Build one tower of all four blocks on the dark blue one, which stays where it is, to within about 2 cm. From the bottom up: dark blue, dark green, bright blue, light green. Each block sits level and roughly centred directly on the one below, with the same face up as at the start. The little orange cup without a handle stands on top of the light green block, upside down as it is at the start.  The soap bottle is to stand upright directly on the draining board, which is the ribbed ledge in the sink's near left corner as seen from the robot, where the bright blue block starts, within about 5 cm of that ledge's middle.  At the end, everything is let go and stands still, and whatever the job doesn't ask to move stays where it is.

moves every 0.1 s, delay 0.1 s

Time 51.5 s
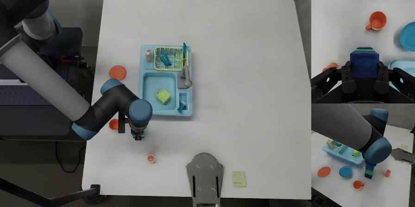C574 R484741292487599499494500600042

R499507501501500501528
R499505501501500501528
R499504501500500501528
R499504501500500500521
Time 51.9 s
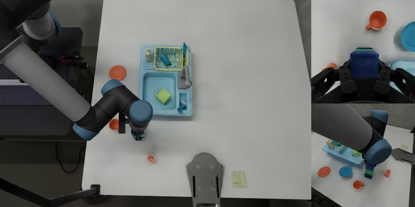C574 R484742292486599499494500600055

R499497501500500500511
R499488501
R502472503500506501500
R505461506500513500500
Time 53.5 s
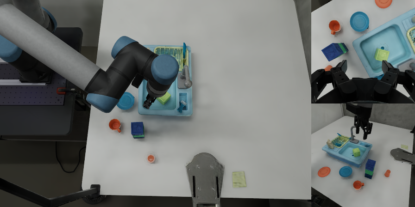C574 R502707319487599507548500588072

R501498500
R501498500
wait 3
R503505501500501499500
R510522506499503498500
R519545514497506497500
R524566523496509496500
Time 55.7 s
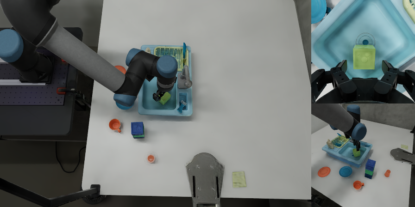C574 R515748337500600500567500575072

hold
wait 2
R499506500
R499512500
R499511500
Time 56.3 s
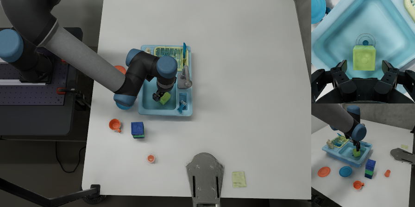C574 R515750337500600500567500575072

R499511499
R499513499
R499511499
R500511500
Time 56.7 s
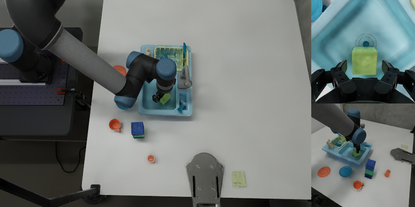C574 R515754337500600500567500575072

R500512500
R500511499
R500509499
R500508500
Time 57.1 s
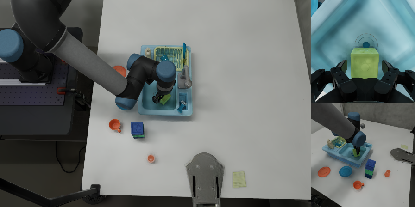C574 R515758337500600500567500575072

R500508500500501500460
R499505500500501500460
R499503500500501500460
R500501500500500500460
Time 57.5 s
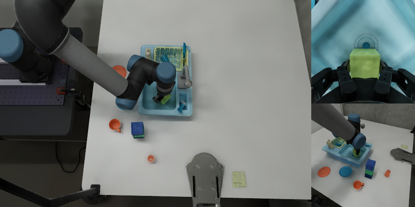C574 R515760337500600500567500574049

R500501500500500500460
R500500500500500500460
R500493500500500500460
R500485500
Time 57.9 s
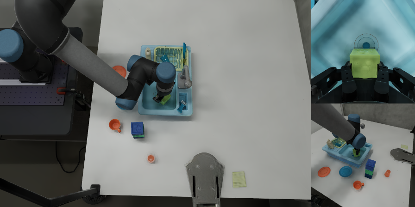C574 R515760337500600500567500574042

R498469497
R498457494
R491449483500508499490
R484448474500516499490
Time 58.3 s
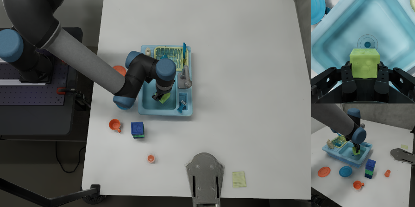C574 R513750336499600500568501573042

R477451464499522499490
R476454462499522499490
R474458459499522499490
R472459459500522499490
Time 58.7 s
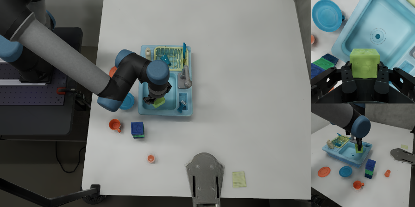C574 R506734324499600500584500554042

R474465463500522500490
R478470468500522500490
R488482482499514500490
R495489491499506499490
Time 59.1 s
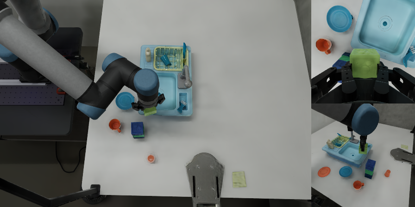C574 R497724311499600501596501529042

R500495499
R500495499
R500495499
R500495499
R500497499
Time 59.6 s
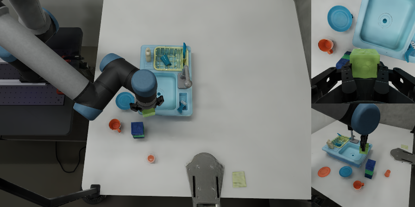C574 R497722310500600500596500527042

hold
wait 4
R488504480500506500490
R464511446500518500490
R453514433500523500490
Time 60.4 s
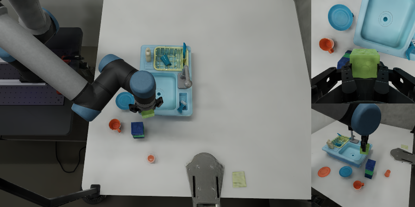C574 R494723306500600500597500522042

R468509457500516500490
R490502487500505500490
R500500501
R501500501
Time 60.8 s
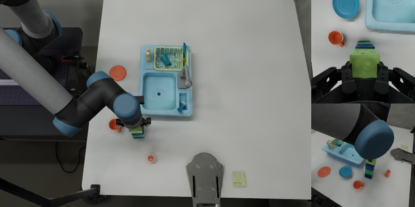C574 R484726292500600500600500505042

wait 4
R501503501
R500506501
R500509501
R500510501
R500511501
R500512501
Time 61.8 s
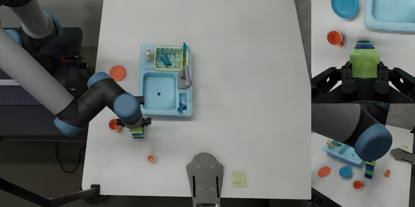C574 R484727292500600500600500505042

R499511501
R499509501
R499506502501499500528
R499505501501499500528
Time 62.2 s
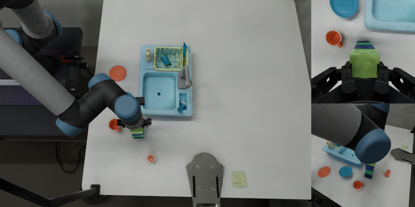C574 R485729292500600500600500506042

R499504501501499501528
R499504500500500501521
R499496500500500501509
R500487501
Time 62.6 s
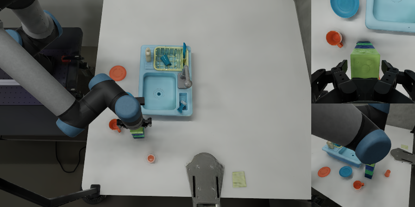C574 R484730292500600500600500506070

R503471494500500500492
R506461488500500500492
R513455473500499500493
R518456463
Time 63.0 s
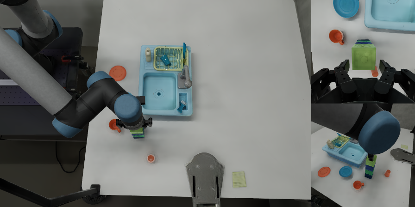C574 R486720289499600500600501506062

R519463459
R516471464
R509485479
R503494491
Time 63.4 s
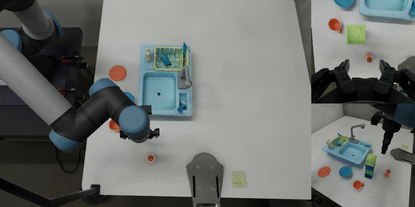C574 R492708276500600500600500507062

hold
hold
R503514493
R512551478
R520597463
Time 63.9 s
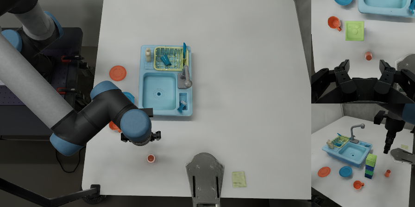C574 R494710274500600500600500507062

R520627458
R513626465
R506592478
R502545490
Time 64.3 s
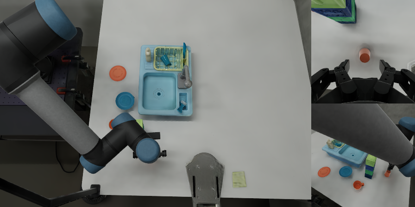C574 R500752261499600500600500507062

R500512497
hold
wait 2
R500505499
R500510499
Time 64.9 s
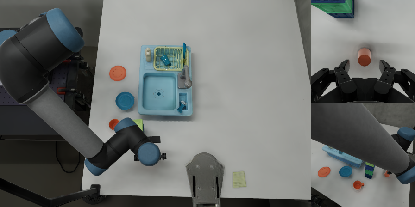C574 R500759260499600500600500507062

R500514499
R500514499
R500514499
R500514499
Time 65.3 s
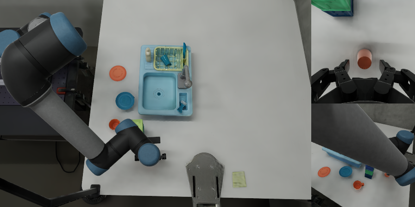C574 R500763260499600500600501507062

R500514499
R500514500
R500513500
R500511499
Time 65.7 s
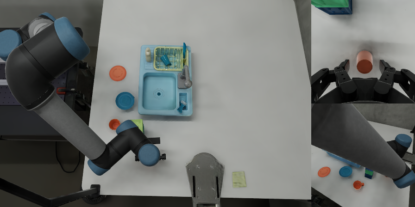C574 R500768260500600500600500507062

R500509500500500500460
R500506500500500500460
R500503500500500500460
R500501500500500500460
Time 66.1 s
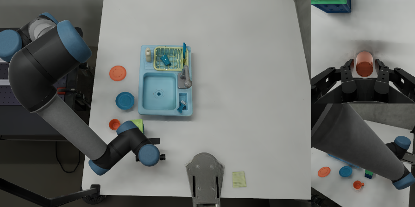C574 R500771260500600500600500507040

R500501500500500500466
R500500500500500500466
R500493500500500500466
R500486500
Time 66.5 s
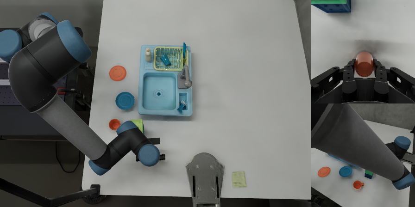C574 R500771260500600500600500507034

R500470500
R500457500
R500443500
R500437500
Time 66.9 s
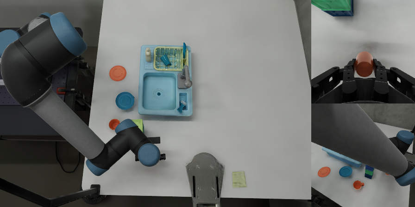C574 R500760260499600500600501507034

R501433499
R501433499
R501433499
R501432499
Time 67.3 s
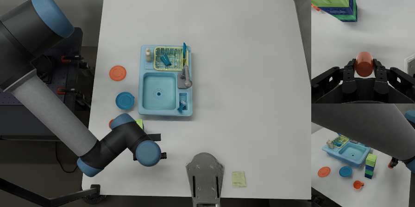C574 R500738260499600501600501507034

R495437510
R490442522
R486455531
R487464532
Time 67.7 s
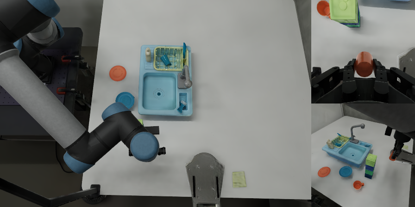C574 R498718264499600500600501507034

R491480521
R496489510
R500496502
R500497502
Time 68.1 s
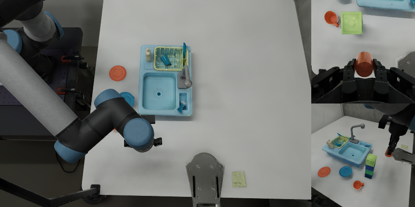C574 R495712270500600500600500507034

R500497502
R500498501
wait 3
R495501514
R482504543
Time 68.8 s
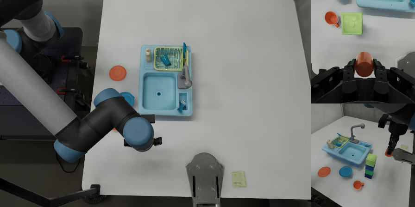C574 R494711271500600500600500507034

R469507568
R469507563
R484503533
R496500508
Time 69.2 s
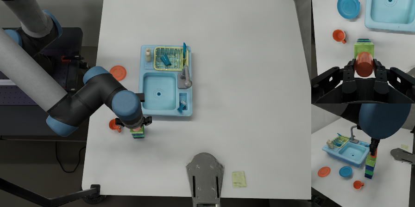C574 R485713291499600500600501507034

hold
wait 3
R501504499
R501507498
R501510498
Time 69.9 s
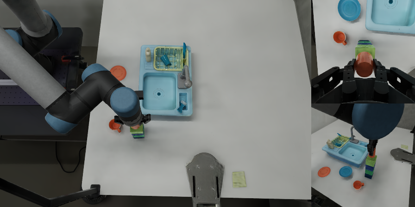C574 R484714292500600500600500507034

R500511499
R500512500
R499512500
R499510500
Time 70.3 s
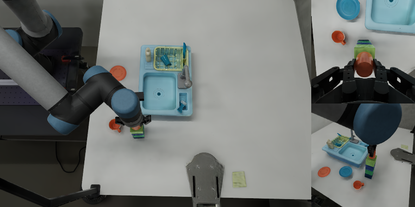C574 R485716291500600500600500507034

R499509500
R499507500501500500528
R499505500501500500528
R499504500500500500528
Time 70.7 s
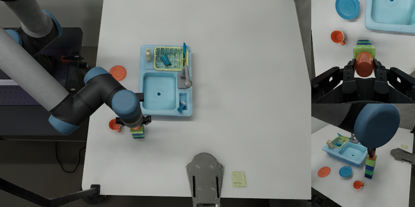C574 R485718292500600500600500507038

R499503500500500501520
R499495500500500501531
R500486500501500500523
R500469500500500500521
